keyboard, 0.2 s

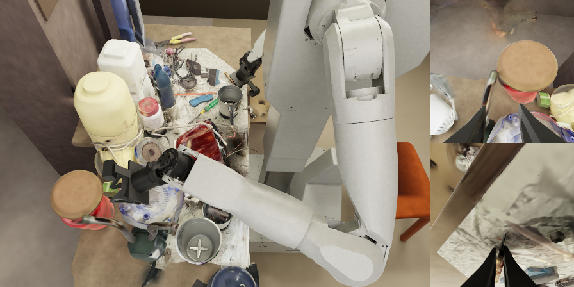R 96 1138 1054, -22 94 26, -79 -2 -62, 8. L -262 797 360, -82 57 -9, -11 0 99, 36. Camera 1152, 0 84 54, 100 0 0

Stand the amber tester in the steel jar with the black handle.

R> d3 r25 s2 x8
